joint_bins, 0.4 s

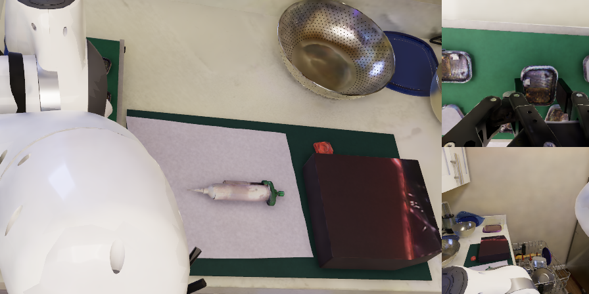R joints 68 14 22 -116 -8 130 99, 595 -7 88, 1 0 -100, 100 -5 1, 39. Camera 145 -9 859, 49 -30 -82, -16 -96 25

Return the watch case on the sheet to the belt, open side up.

130 134 128 127 124 135 132 0
